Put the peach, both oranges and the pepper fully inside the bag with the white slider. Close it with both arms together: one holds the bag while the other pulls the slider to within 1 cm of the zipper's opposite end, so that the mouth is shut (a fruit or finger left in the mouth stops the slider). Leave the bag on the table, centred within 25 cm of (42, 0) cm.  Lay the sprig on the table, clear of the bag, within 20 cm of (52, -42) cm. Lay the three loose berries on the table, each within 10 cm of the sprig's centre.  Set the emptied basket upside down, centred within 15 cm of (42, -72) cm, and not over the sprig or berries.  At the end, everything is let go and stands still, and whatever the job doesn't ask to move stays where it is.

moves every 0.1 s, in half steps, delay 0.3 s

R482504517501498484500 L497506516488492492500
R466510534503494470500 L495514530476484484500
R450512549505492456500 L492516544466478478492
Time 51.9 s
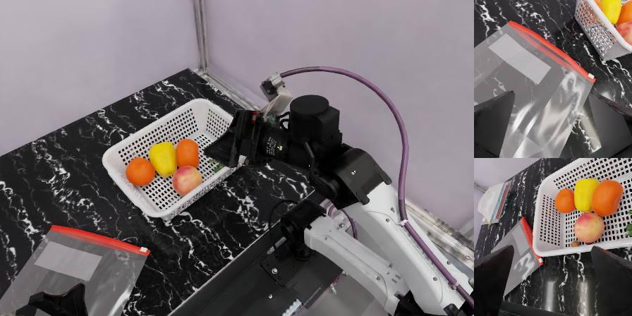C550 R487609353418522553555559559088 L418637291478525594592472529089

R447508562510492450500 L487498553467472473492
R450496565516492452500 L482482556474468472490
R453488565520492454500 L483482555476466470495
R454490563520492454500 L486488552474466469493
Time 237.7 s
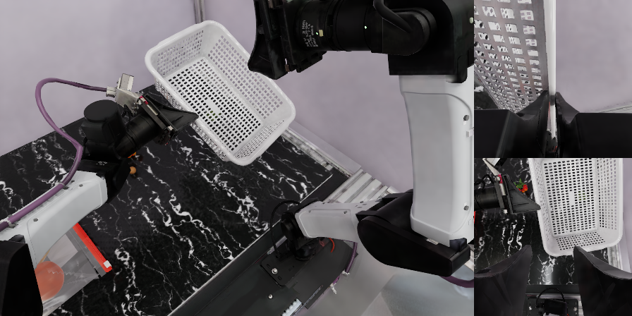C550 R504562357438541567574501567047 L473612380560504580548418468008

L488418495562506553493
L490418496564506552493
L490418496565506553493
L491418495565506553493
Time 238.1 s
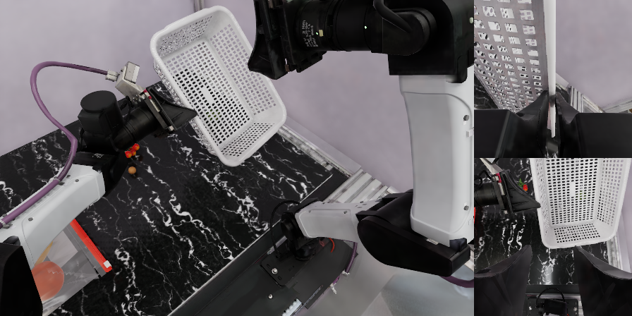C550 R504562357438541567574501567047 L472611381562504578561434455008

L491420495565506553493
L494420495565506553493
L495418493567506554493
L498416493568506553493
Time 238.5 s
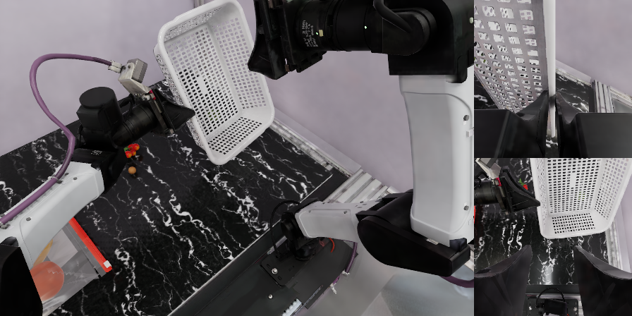C550 R504562357438541567574501567047 L471612382563505577572460443008

L497414492568506553493
L498414490568506553493
L502416489568508553493
L506420484568508553493
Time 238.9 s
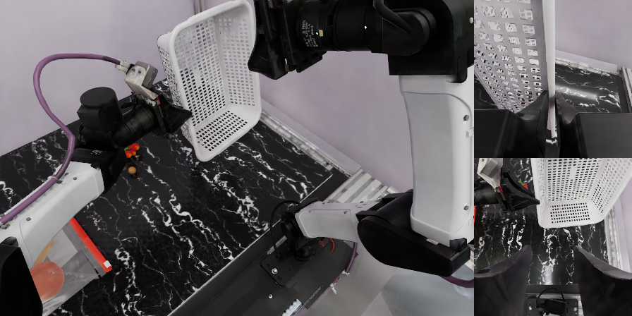C550 R504562357438541567574501567047 L469614383564506577577484438008

L509424481567508554493
L510430480565508553493
L512430478567506552493
L509426478569506551493
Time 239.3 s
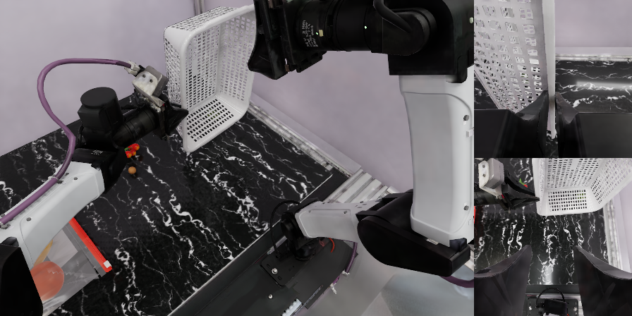C550 R504562357438541567574501567047 L468615385564506576575516436008

L506422481572506551493
L505416483575506551493
L502410486578504551493
L502412486579504550493
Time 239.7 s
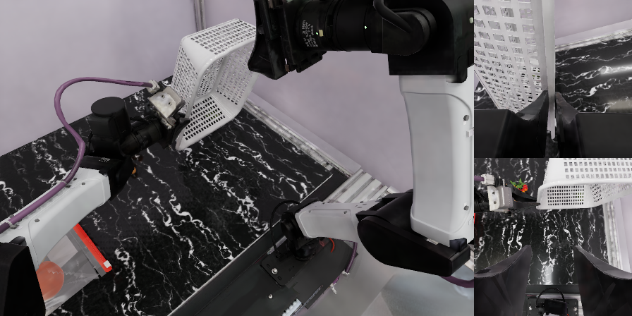C550 R504562357438541567574501567047 L468623384566511574565540436008

L502418486578504551493
L504424487578504551493
L504428490578504551493
L504436490576506550493
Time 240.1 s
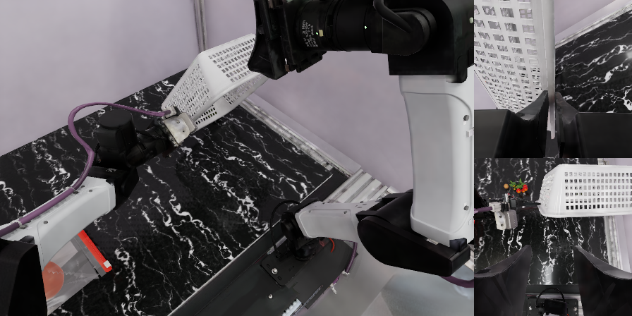C550 R504562357438541567574501567047 L468628383567512574551564443008

L505448491576506550493
L507462493574506550493
L508478494571504550493
L510500495565504550493
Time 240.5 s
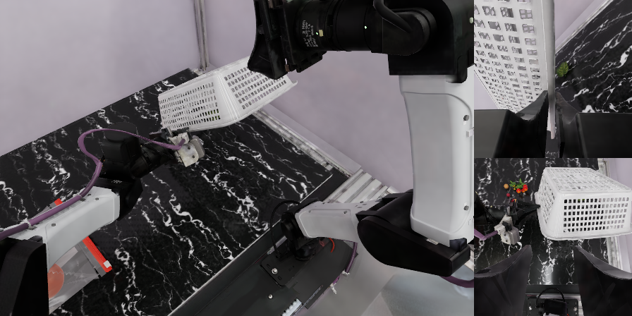C550 R504562357438541567574501567047 L467631383566511574536582455008

L510520495559504548493
L510540495546504541493
L507548495539504535493
L507526495531502525493
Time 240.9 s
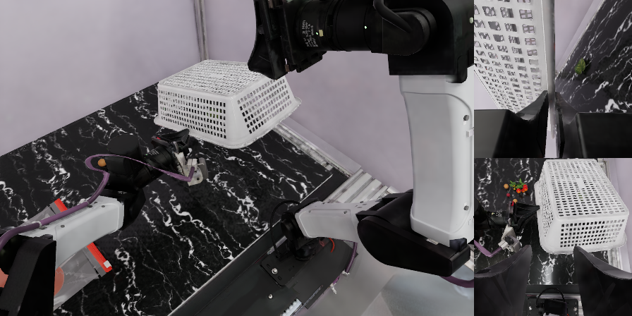C550 R504562357438541567574501567047 L467635383567509574513596476008

L507524495528502520493
L508520497525502517493
L510516498525504514493
L510506495522504512493
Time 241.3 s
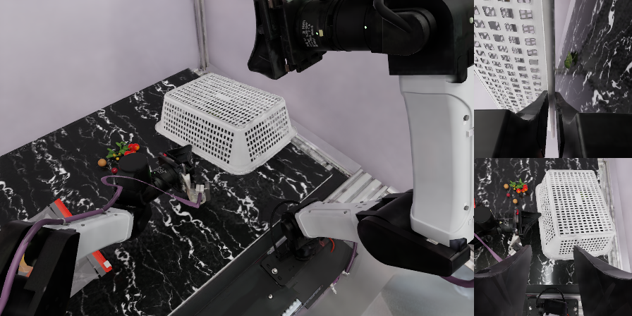C550 R504562357438541567574501567047 L466650383566515573500598480008

L511502494519504509493
L510492495519504509493
L510496495516502506493
L510500495515502508493
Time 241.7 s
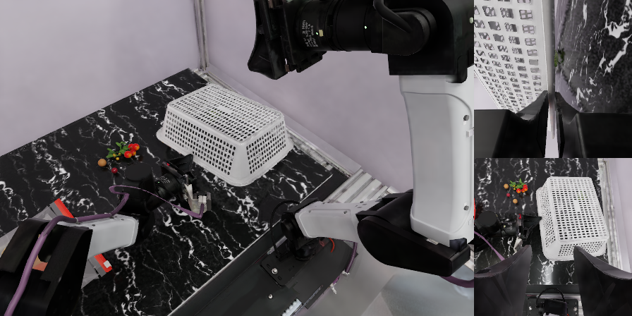C550 R504562357438541567574501567047 L466657383566517573495598482008

L510496495513502506493
L510498495510502507493
L510500495509502505493
L510506495507502507493
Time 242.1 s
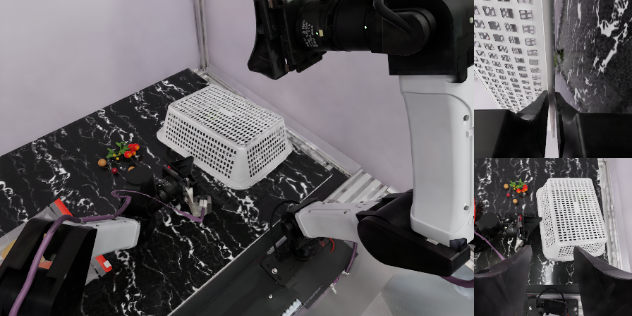C550 R504562357438541567574501567047 L466659383566516574494599485008

L510510495506502505493
L510512495503502505493
L510510495503502505493
L510508495
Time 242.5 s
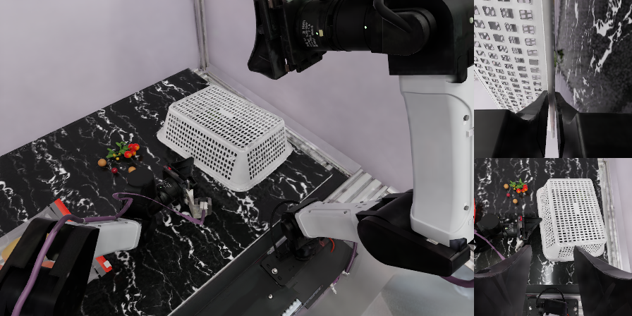C550 R504562357438541567574501567047 L466660383566515574492599486008

L511506494
L511506494
L510504495
L510504495
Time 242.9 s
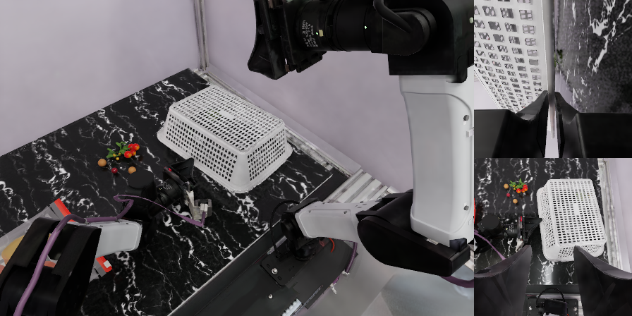C550 R504562357438541567574501567047 L466661383566515574491599488008

L507504495
L505504494
L504504496
L501502496
